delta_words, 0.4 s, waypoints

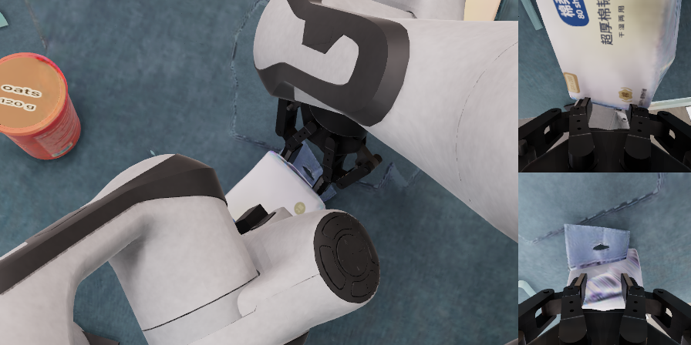R 55 809 236, -30 89 -36, 73 -3 -68, 40. L -95 798 71, -49 87 -4, 62 32 -72, 40. Camera 903, 0 96 28, 100 0 0

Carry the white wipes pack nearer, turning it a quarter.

R left 8 down 13 near 9 tipnear 1 ccw 1 open 1 L right 7 down 14 away 1 tipaway 1 ccw 1 tipright 1
